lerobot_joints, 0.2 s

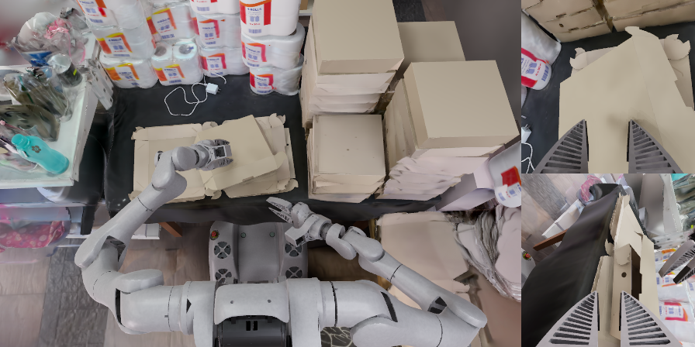R joints -122 -67 -14 -128 -40 5 7, 350 -62 118, 54 68 -51, 51 22 83, 29. L joints 64 48 35 -125 17 51 -58, 539 97 169, 44 -38 -82, -90 -17 -40, 55. Camera -4 -19 1359, 36 0 -93, -3 -100 -1
{"right_j1.pos": -121.9, "right_j2.pos": -66.6, "right_j3.pos": -13.7, "right_j4.pos": -127.6, "right_j5.pos": -39.9, "right_j6.pos": 5.0, "right_j7.pos": 7.3, "right_grip.pos": 24, "left_j1.pos": 64.4, "left_j2.pos": 47.9, "left_j3.pos": 35.1, "left_j4.pos": -125.2, "left_j5.pos": 17.5, "left_j6.pos": 50.8, "left_j7.pos": -58.2, "left_grip.pos": 46}

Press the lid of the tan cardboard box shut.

{"right_j1.pos": -121.9, "right_j2.pos": -66.6, "right_j3.pos": -13.7, "right_j4.pos": -127.6, "right_j5.pos": -39.9, "right_j6.pos": 5.0, "right_j7.pos": 7.3, "right_grip.pos": 25, "left_j1.pos": 67.3, "left_j2.pos": 47.4, "left_j3.pos": 35.6, "left_j4.pos": -124.7, "left_j5.pos": 17.9, "left_j6.pos": 49.7, "left_j7.pos": -55.4, "left_grip.pos": 47}
